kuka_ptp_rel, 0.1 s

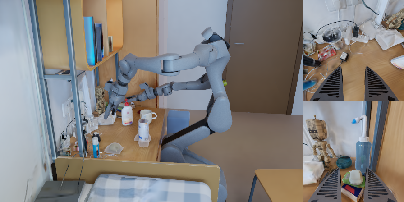R joints -89 -27 -13 -119 30 -20 -29, 588 -240 98, 94 -6 -33, -6 -100 0, 74. L joints -22 68 97 -106 -118 56 32, 580 244 172, 40 -14 -91, -34 -94 0, 68. Camera 108 1778 843, 13 -93 -34, -99 -14 0

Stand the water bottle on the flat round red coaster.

R: PTP_REL {A1 -2.94, A2 -1.99, A3 0.80, A4 -2.79, A5 0.49, A6 0.54, A7 2.31}
R: GRIP(83.4)
L: GRIP(69.5)
